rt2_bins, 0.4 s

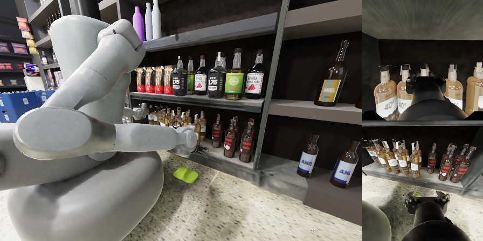R 300 -342 127, 78 20 -59, 27 -96 3, 97. L 723 289 233, 100 -9 0, -9 -100 0, 28. Camera -320 -655 517, 79 54 -29, 56 -83 0

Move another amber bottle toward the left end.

0 128 128 128 128 128 128 0 128 128 127 128 128 128 255
